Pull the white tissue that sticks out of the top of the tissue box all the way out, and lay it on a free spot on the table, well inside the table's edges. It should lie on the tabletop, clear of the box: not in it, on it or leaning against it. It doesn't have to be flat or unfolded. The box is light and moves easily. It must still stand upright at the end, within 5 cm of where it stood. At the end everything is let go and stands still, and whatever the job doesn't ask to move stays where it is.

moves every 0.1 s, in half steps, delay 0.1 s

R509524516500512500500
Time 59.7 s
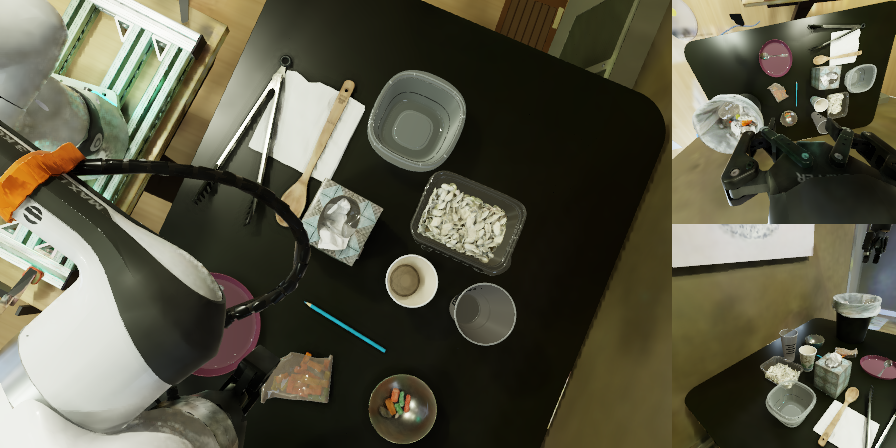C585 R474683216510599503559492581088e390616306

R516548534502524502500
R518548534500524502500
R521556542500528502500
R520560546498532502500
R516556546498532500500
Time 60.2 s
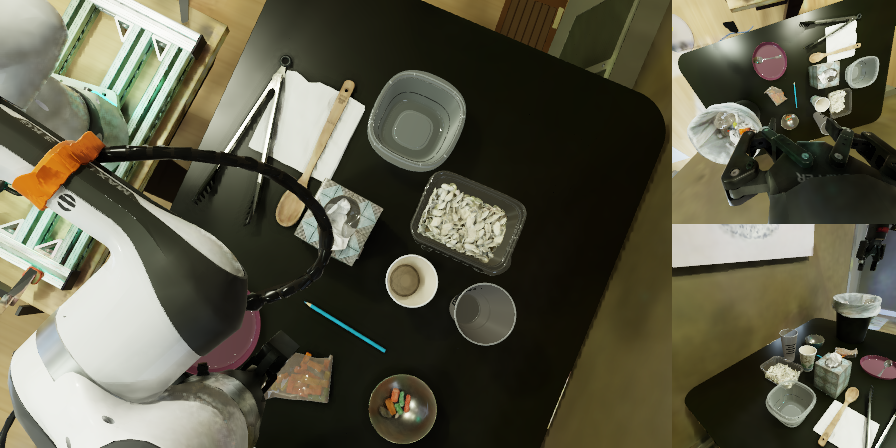C585 R478691221508600504568492573088e390616306

R515560552498534502495
R514562554498536502495
R511554549498534502500
R513558551498536502500
R513562551498538502500
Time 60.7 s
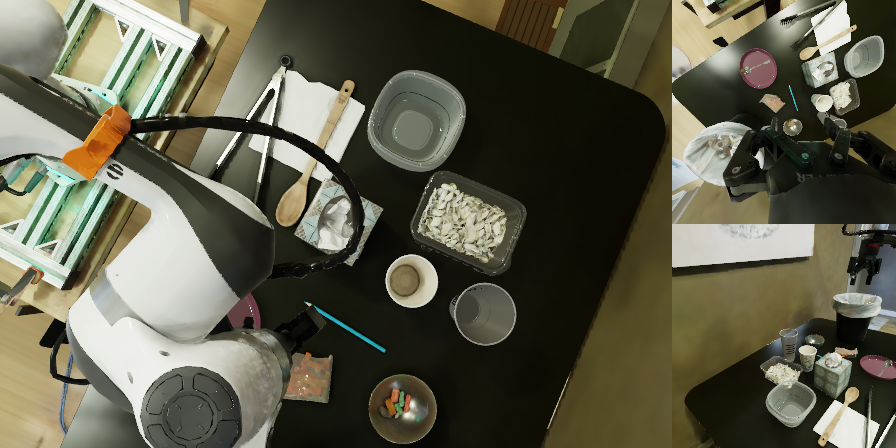C585 R483704229507600503581493558083e391616308

R512556547496534499500
R513560549496536501500
R515562552498538502500
R514556547498536502500
R518560548498538502495
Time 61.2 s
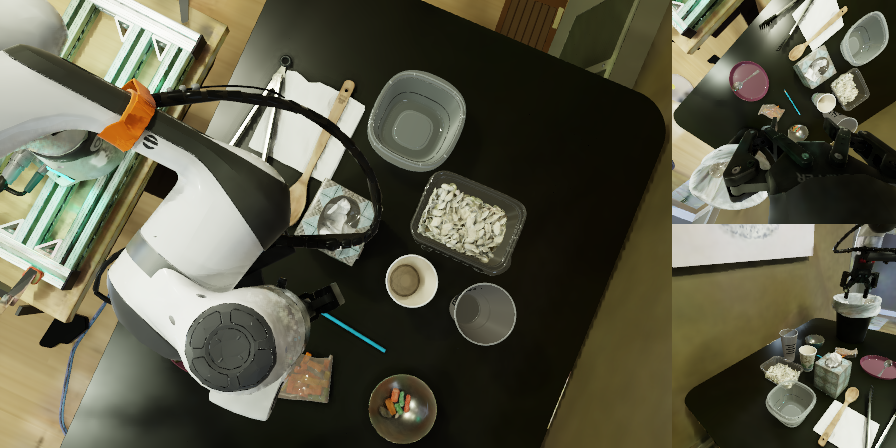C585 R486716239506600501592494539083e392615309

R520566548498540502495
R521562542500536502500
R522568545500538502500
R524570545500540502500
R523564543500536502500
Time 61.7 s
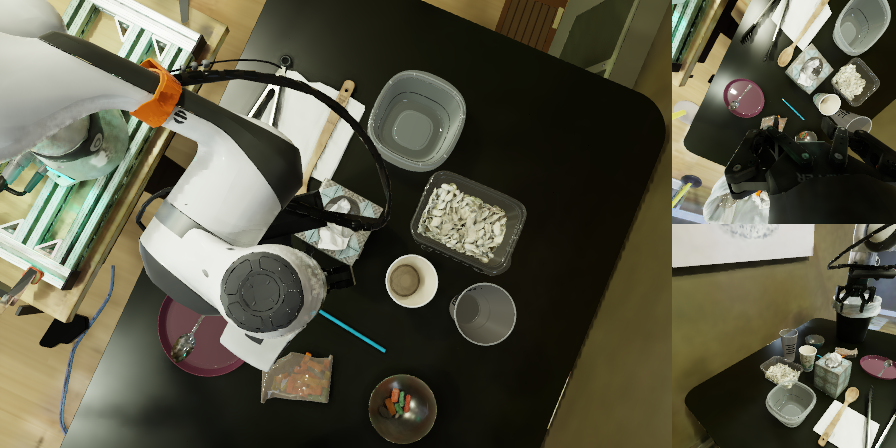C585 R490728247505600500598495518078e395616309

R524568545500536502500
R526572546500538502500
R523566541500536502500
R523572541500536502495
R523576539500538502495
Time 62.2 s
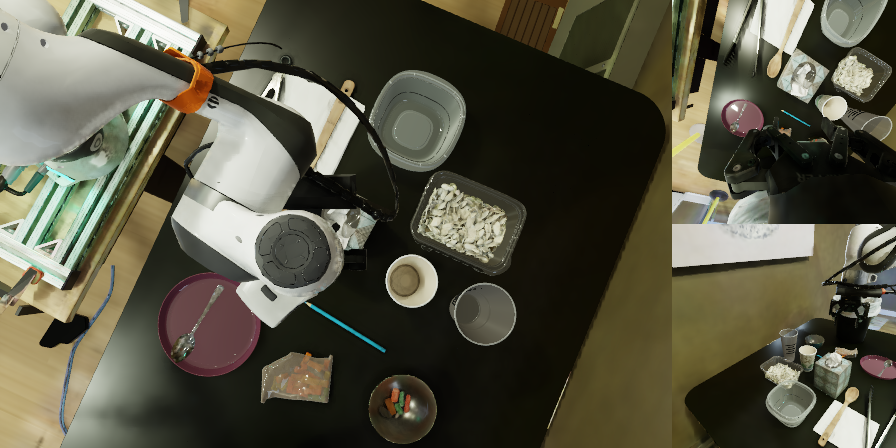C585 R494740256503600500600497496078e401616307

R520570534500534502500
R517572530499532504500
R514568523499530504500
R513562519499528504500
R512554514498524502500
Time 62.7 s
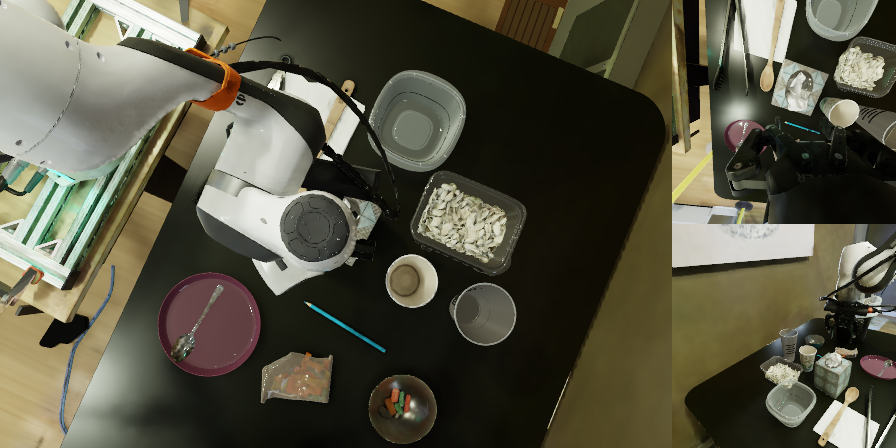C585 R497753262502600501597499476073e409618303

R508536510498516502500
R507530505498514502500
R506526503498514502500
R506524503498514500500
R506524503498514500500
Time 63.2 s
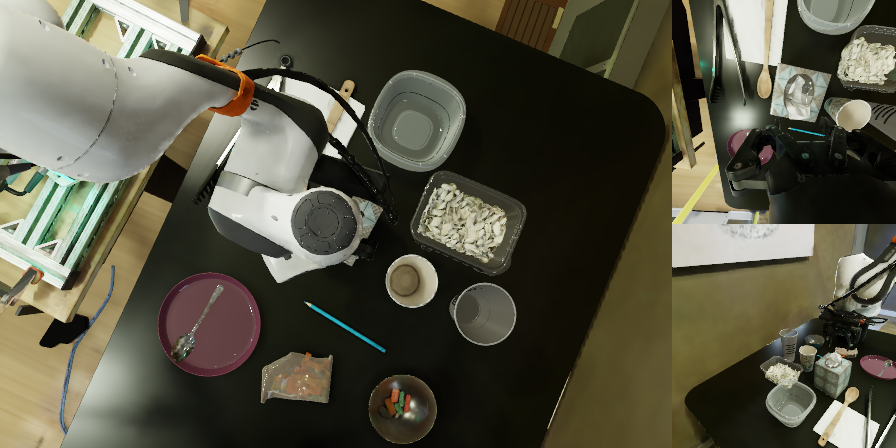C585 R498760264500600501594500466073e415619300

R506522503498514502500
R504522503498512502500
R504520501498512502500
R506516501498510500500
R504510499498508500500
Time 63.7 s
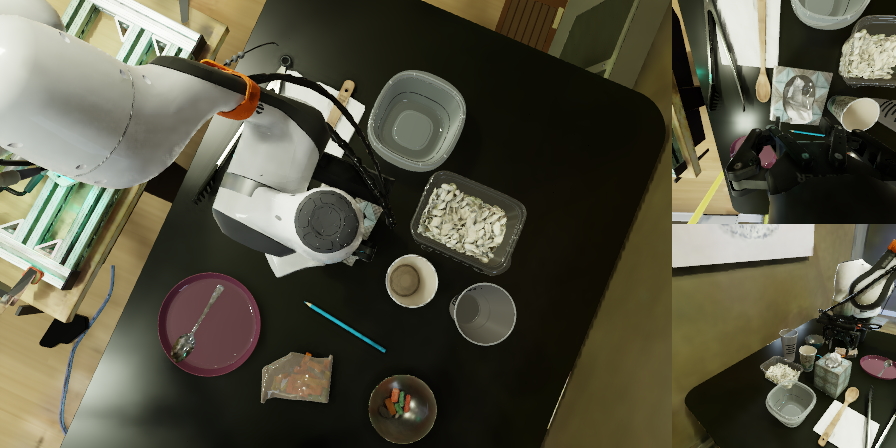C585 R498764265500600501591500459073e418620298

R504506499
R504502499
R505500497
R505500497
R504500499
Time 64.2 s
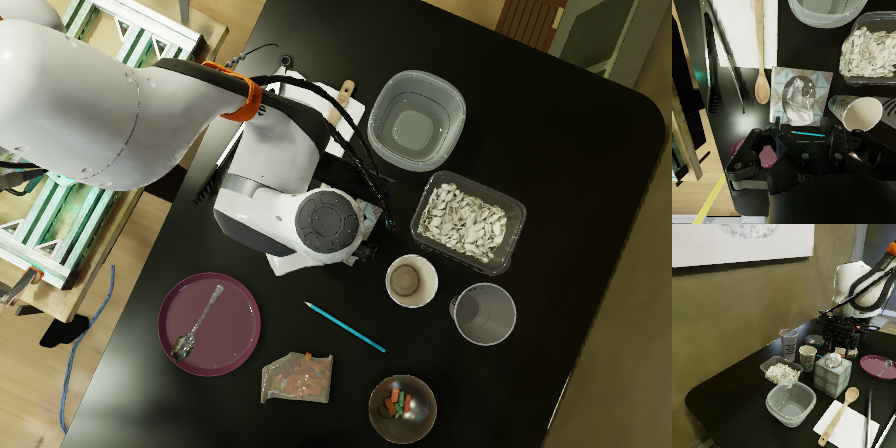C585 R498765265500600501591500458073e418621298

hold
hold
hold
hold
hold
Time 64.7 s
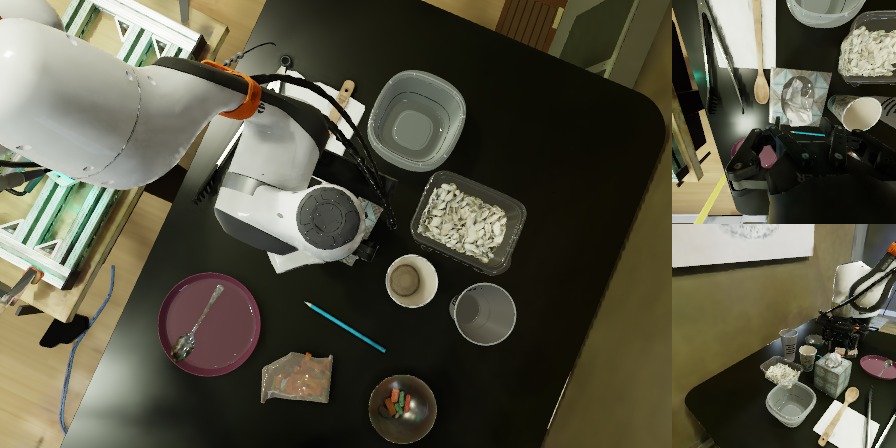C585 R499765265500600500590500457073e419621298

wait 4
R500506498
R501512496
R501514496
R501516496
R501518496
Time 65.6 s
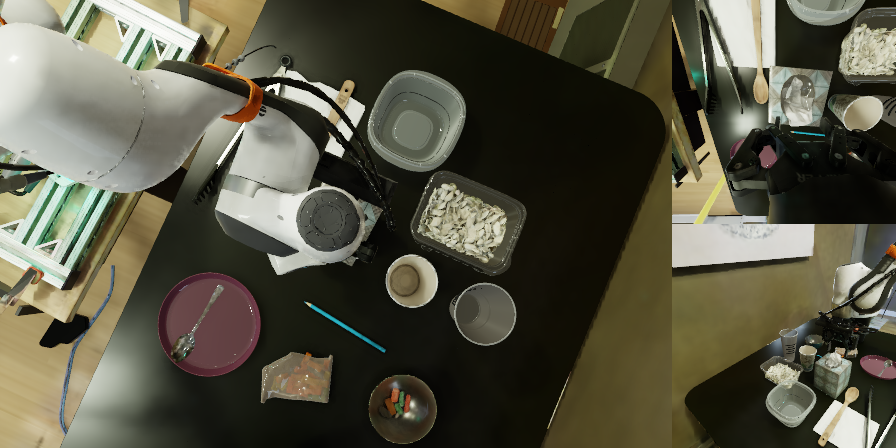C585 R499767265500600500590500457073e420621297

R501516496
R500516498
R500518498
R500516500
R502516500
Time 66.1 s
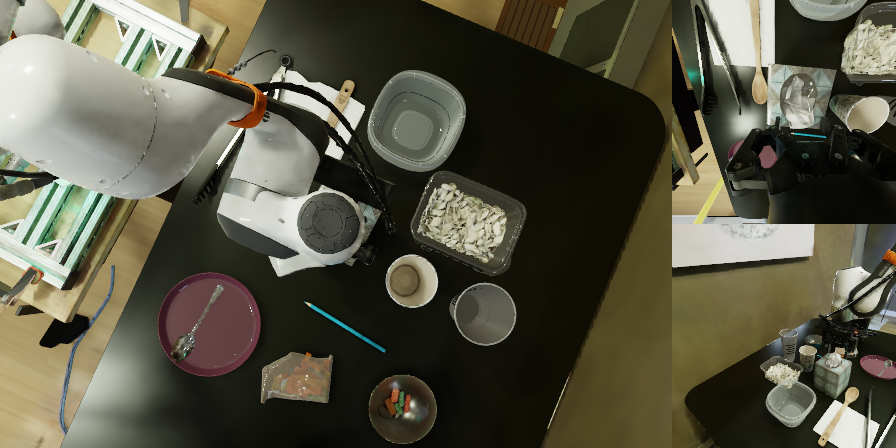C585 R499770264500600500590500457073e422622296

R502518500
R502514500
R500516500
R500516500
R500516498
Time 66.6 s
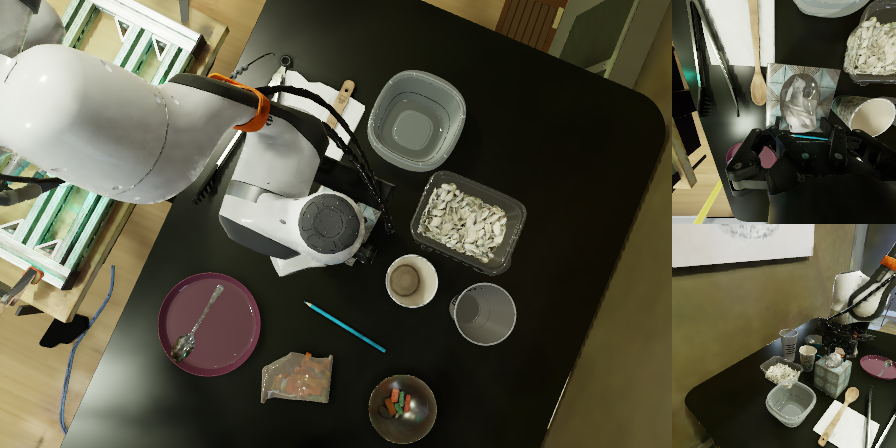C585 R499773264500600500590500457073e424623294

R500516500
R500518500
R500500500
hold
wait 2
R500496500500500500460
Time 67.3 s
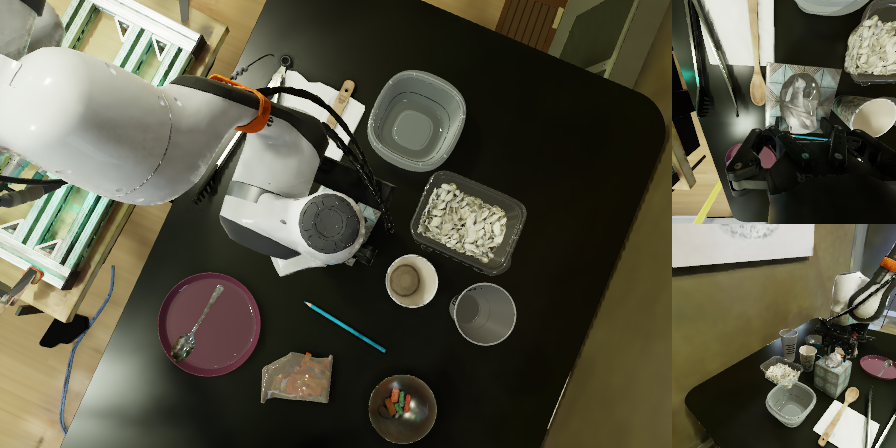C585 R499773264500600500590500457073e424624294

R500494500500500500460
R498492502500500500460
R495498503500500500460
R493502503502500502460
R493504503502500502460
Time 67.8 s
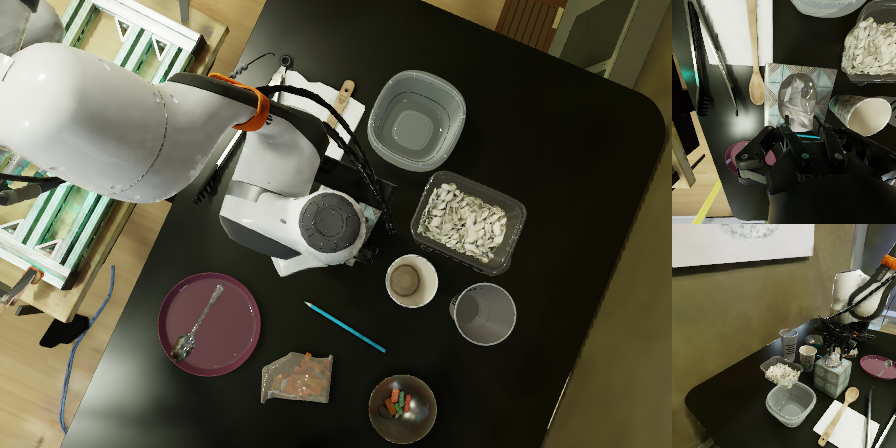C585 R499772264501600499590499457043e423623295

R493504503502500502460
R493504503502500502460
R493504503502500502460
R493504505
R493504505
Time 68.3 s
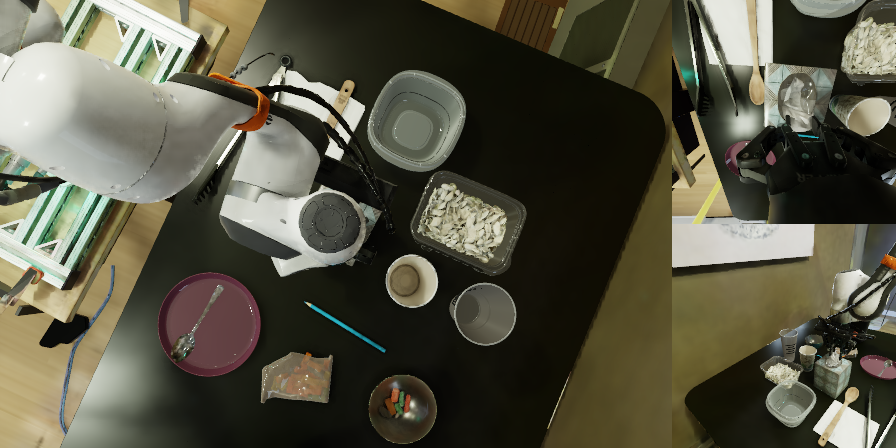C585 R499772264501600499590499457040e423623295

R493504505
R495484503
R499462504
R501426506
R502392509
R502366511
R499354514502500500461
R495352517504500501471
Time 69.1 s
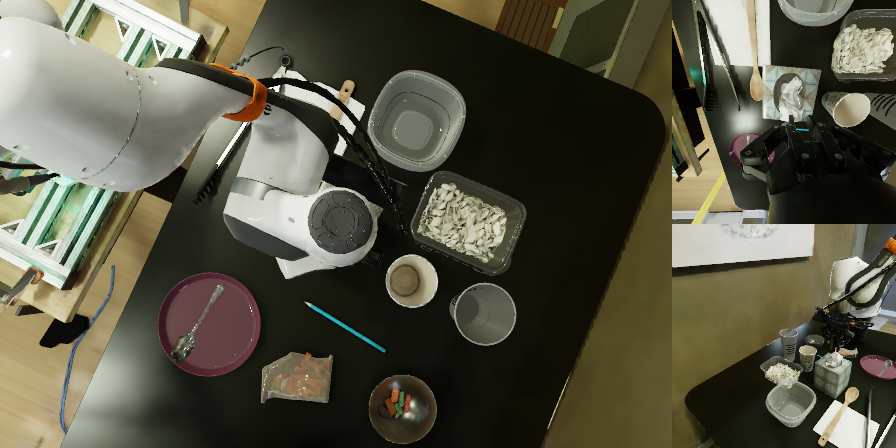C585 R502760262500600498590499456024e418620298

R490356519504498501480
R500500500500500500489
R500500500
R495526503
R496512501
